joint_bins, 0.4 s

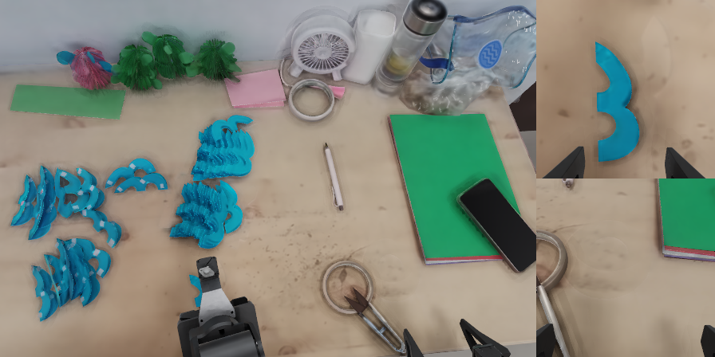R joints -1 6 4 -106 -5 3 47, 452 -176 58, 84 13 -52, 16 -99 3, 87. L joints 53 -24 -81 92 43 82 -80, 474 163 51, 32 22 -92, 27 -95 -13, 47. Camera 458 98 666, 37 -2 -93, 1 -100 3

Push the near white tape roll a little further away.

113 126 142 132 122 139 165 192 148 126 105 145 136 152 120 123
